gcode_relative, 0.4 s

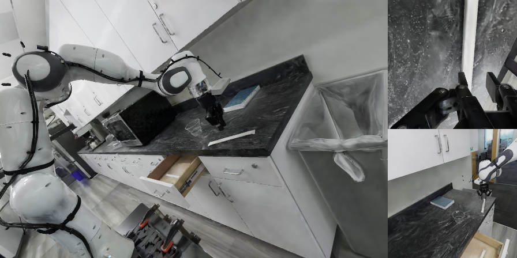R 613 -96 79, -2 1 -100, -94 -34 1, 30. Camera 120 -692 382, 50 81 -30, 62 -58 -53

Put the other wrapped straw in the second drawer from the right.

G91 G1 X-0.3 Y-0.1 Z-25.4 A-0.1 B-0.1 C-0.3 S29.9
